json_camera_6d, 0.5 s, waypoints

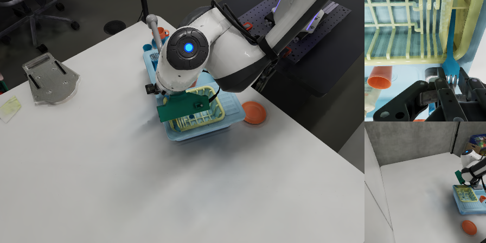R -54 -103 653, -18 4 98, -95 25 -18, 22. Camera 657, 1 -46 -89
{"arm": {"position": [-0.054, -0.103, 0.653], "rotation": [0.249, 0.968, 0.009, -0.952, 0.247, -0.180], "gripper": 0.022}}

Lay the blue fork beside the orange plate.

{"arm": {"position": [-0.049, -0.127, 0.607], "rotation": [0.253, 0.967, 0.027, -0.952, 0.254, -0.169], "gripper": 0.000}}
